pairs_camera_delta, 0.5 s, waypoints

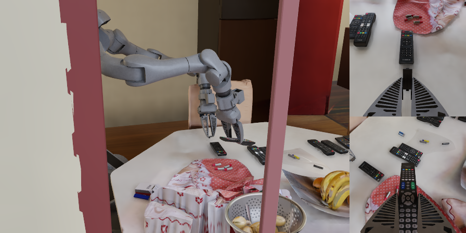R 258 93 1670, 27 77 57, 70 25 -67, 49. L 186 93 2052, 9 98 -19, -98 5 -19, 21. Camera 834, 0 -94 -34

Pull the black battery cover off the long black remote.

R: position x=+2 y=-2 z=+0 rotation rx=+0.0 ry=+0.1 rz=-0.3 grip=-40 | L: position x=+5 y=-5 z=-4 rotation rx=-0.2 ry=+0.7 rz=-0.6 grip=-4
